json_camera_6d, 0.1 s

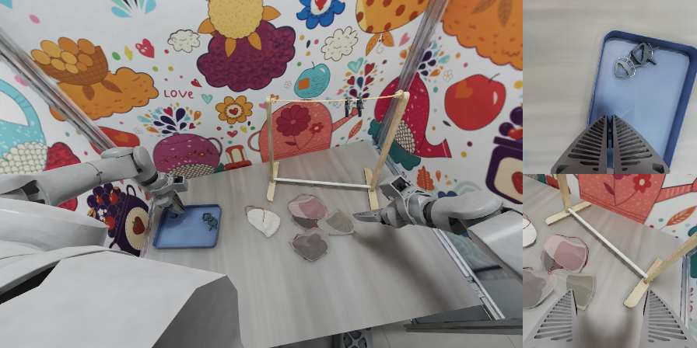R 366 104 708, -8 8 99, 81 -58 11, 119. L -340 154 897, 13 59 80, 18 78 -61, 6. Base. Head 15 54. Camera 819, -14 -59 -80
{"right": {"position": [0.366, 0.104, 0.708], "rotation": [-0.586, -0.810, 0.017, 0.807, -0.581, 0.110], "gripper": 0.119}, "left": {"position": [-0.340, 0.154, 0.897], "rotation": [0.976, -0.219, 0.004, 0.177, 0.776, -0.606], "gripper": 0.006}, "base": [0.000, 0.000, 0.000], "head": [0.257, 0.949]}

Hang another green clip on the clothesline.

{"right": {"position": [0.366, 0.104, 0.708], "rotation": [-0.584, -0.811, 0.017, 0.808, -0.579, 0.109], "gripper": 0.119}, "left": {"position": [-0.342, 0.156, 0.896], "rotation": [0.975, 0.068, -0.209, -0.178, 0.800, -0.573], "gripper": 0.000}, "base": [0.000, 0.000, 0.000], "head": [0.257, 0.946]}
